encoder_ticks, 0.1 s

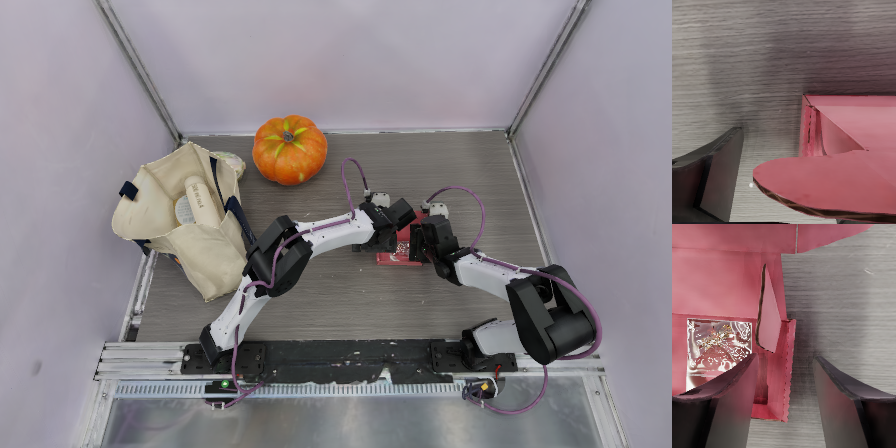R joints 23 78 26 5 12 16, 292 -214 26, 70 5 -72, 4 -100 -4, 46. L joints -56 131 103 -46 -23 -52, 301 -75 20, 46 1 -89, -2 -100 -2, 66. Camera -168 12 962, 50 1 -87, -1 -100 -2
2305,2934,2346,2100,2189,2232,46,1412,3543,3221,1528,1786,1459,66

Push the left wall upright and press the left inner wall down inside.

2306,2934,2338,2103,2189,2232,46,1413,3546,3209,1543,1786,1465,66
